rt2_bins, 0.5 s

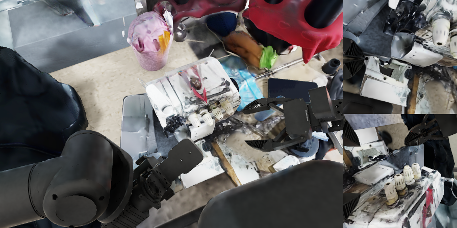R 248 -166 129, 36 76 -55, 91 -41 3, 73. L 243 49 95, 29 -34 -89, -93 -31 -19, 0. Camera 149 74 698, 33 -14 -93, -39 -92 0

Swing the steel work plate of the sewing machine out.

0 137 160 78 138 124 86 54 133 191 128 129 128 116 254
